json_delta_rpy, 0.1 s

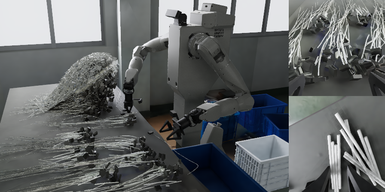R 392 -228 13, 1 1 -100, 42 91 1, 24. L 392 450 146, 93 2 -38, 1 -100 -2, 89. Camera 968 1699 872, -32 -88 -34, -94 34 0

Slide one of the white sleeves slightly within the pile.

{"right": {"position": {"x": -0.6, "y": -0.6, "z": 4.2}, "grip": 0.28}}
